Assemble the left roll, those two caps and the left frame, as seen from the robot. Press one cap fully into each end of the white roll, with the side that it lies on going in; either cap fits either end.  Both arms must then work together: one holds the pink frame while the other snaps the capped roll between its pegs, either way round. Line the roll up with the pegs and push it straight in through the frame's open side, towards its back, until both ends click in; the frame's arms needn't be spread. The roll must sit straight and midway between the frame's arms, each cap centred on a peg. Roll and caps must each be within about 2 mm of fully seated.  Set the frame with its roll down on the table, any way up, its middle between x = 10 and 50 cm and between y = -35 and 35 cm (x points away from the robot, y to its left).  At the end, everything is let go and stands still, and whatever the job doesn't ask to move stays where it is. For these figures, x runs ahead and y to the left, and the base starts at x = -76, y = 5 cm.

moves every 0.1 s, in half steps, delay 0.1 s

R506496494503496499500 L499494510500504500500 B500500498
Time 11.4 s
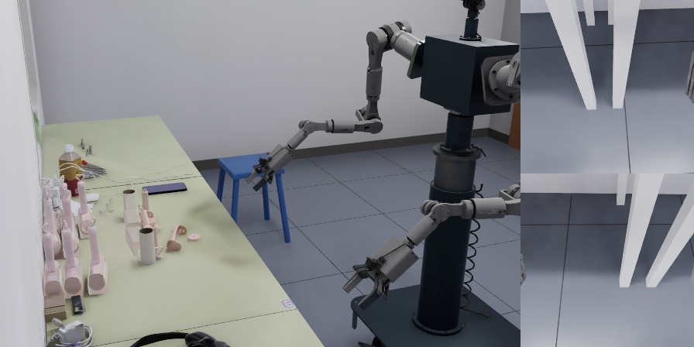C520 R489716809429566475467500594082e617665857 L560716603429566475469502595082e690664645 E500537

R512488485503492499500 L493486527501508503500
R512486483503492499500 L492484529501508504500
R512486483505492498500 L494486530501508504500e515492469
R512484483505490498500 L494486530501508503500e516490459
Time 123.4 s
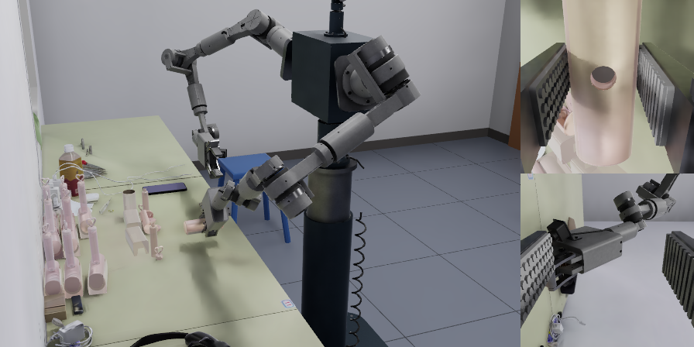C520 R470656700532501405500400499059e432595818 L459692672474563573521577440035e507607551 E500537

L489514496492500497490
L492512499492500499490
L494510500
L496508501496500499490
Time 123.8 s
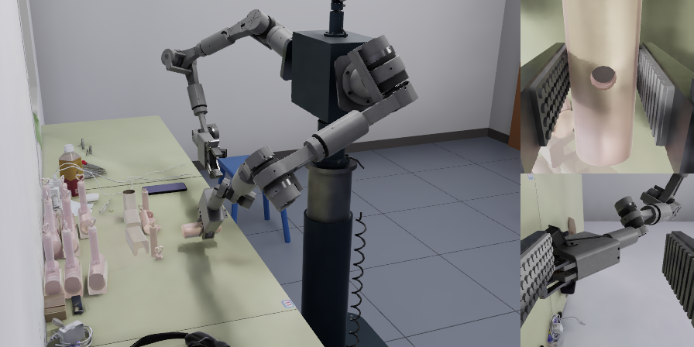C520 R470656700532501405500400499059e432595818 L457695672475567570522574436035e503604554 E500537

L496510499
L496508501498500499490
L496510499496500499490
L498508499
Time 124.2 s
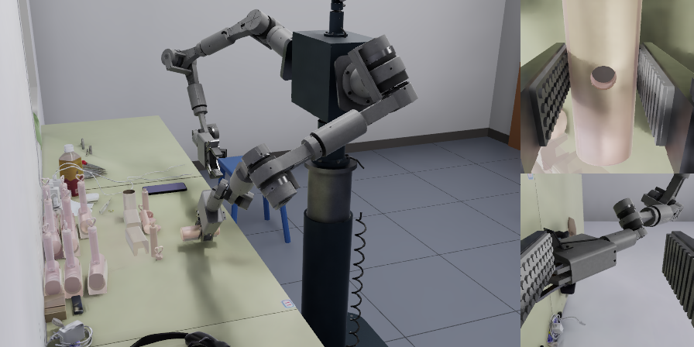C520 R470656700532501405500400499059e432595818 L456698671476569568522572435035e501603556 E500537

L496506499
L496508499498500499490
L498508499
L500506500
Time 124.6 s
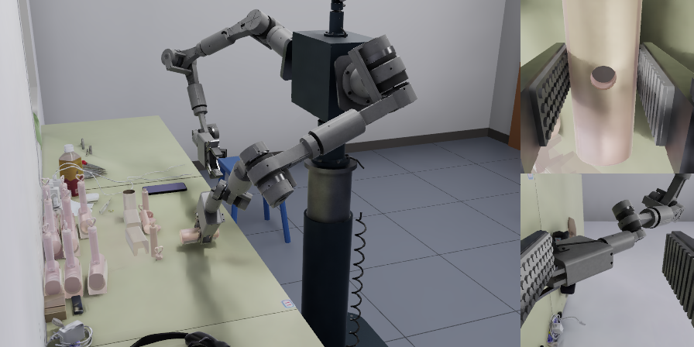C520 R470656700532501405500400499059e432595818 L455699671476570567523571434035e500602558 E500537

L500508500
L500508500
L500508500
L500508500
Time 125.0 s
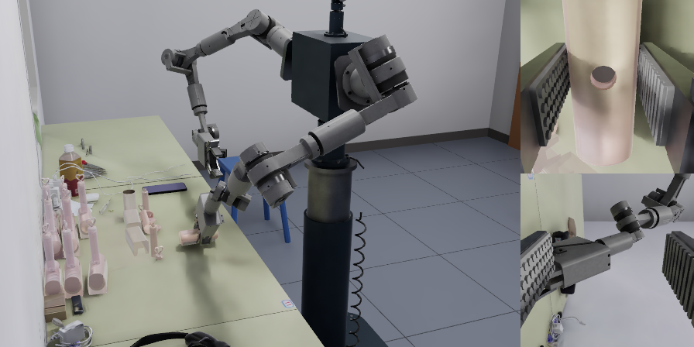C520 R470656700532501405500400499059e432595818 L455701671476570567523571434035e500603559 E500537

L500508500
hold
hold
hold
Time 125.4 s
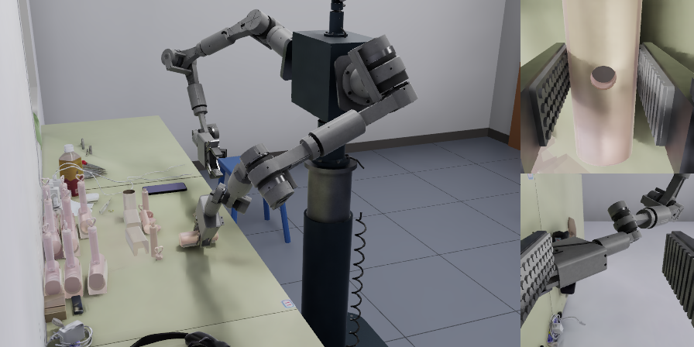C520 R470656700532501405500400499059e432595818 L455702671476570567523571434035e500604559 E500537

hold
L500498500498500499514
L500498500498500499510
L502500501500500500508
hold
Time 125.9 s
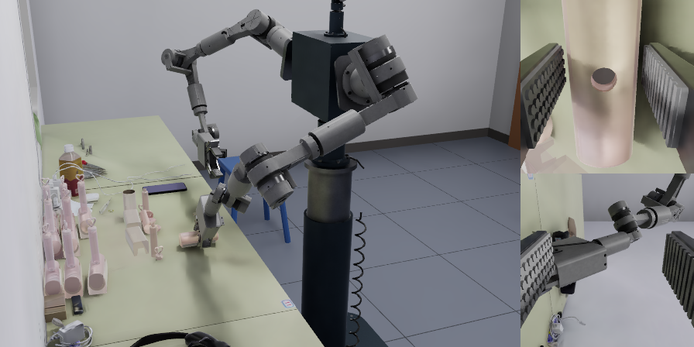C520 R470656700532501405500400499059e432595818 L455702671476571567523571433043e500604559 E500537

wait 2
L504498489
L508498477
L505498485
L504498482
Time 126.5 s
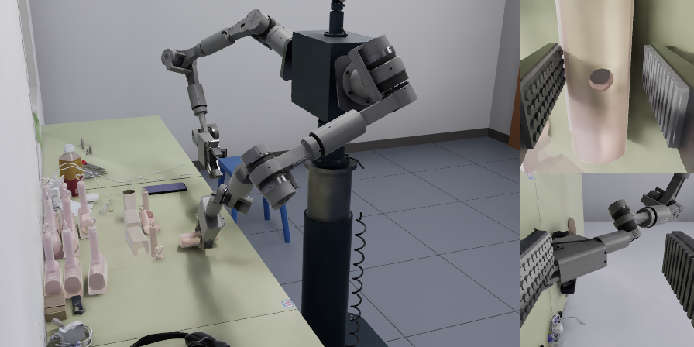C520 R470656700532501405500400499059e432595818 L456702669476571567523571433043e501603557 E500537

L508494477
L504496482
L501490485
L504482482
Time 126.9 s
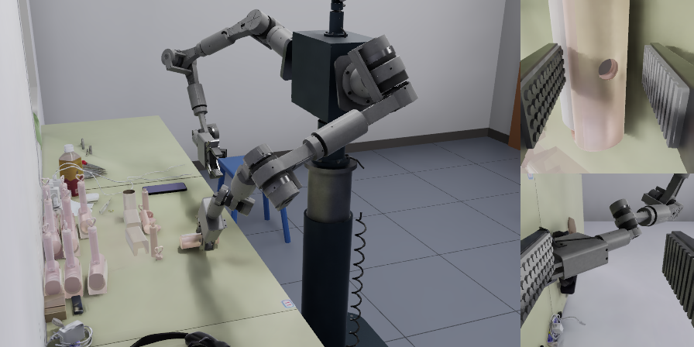C520 R470656700532501405500400499059e432595818 L457701665477571567523571433043e502602554 E500537

L503480480
L501480479
L499484483
L499480483
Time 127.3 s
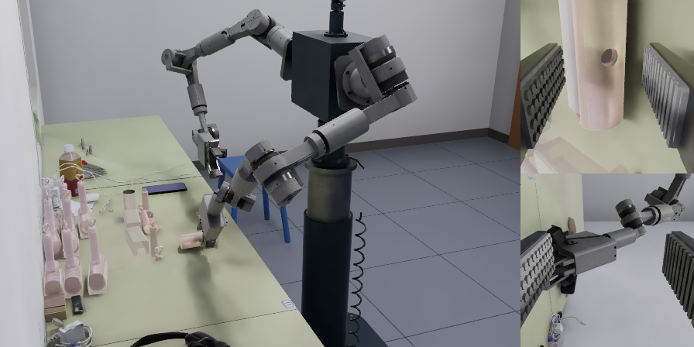C520 R470656700532501405500400499059e432595818 L458697662476571567523571433043e503599549 E500537

L501478484
L499476483
L501476484
L499476483
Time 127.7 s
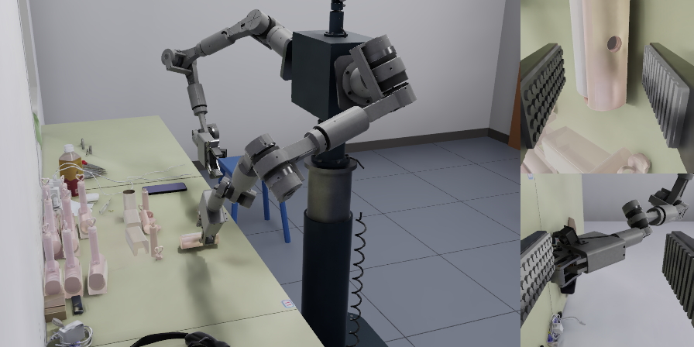C520 R470656700532501405500400499059e432595818 L458693658476570567523571433043e503594546 E500537

L499478483
L499478483
L501480485
L500490494
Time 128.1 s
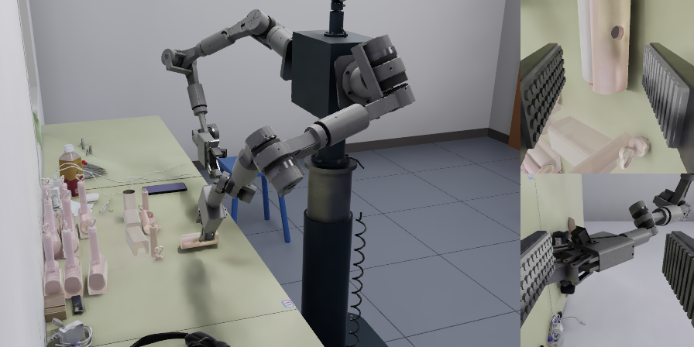C520 R470656700532501405500400499059e432595818 L459688655476571567523571433043e504590543 E500537

hold
hold
hold
hold
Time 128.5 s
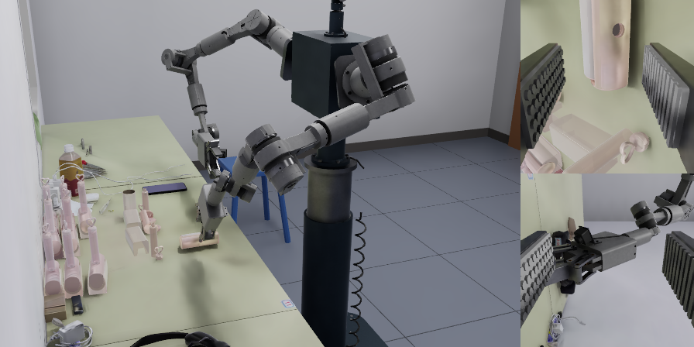C520 R470656700532501405500400499059e432595818 L459687654476571567523571433043e504589542 E500537

hold
hold
hold
hold
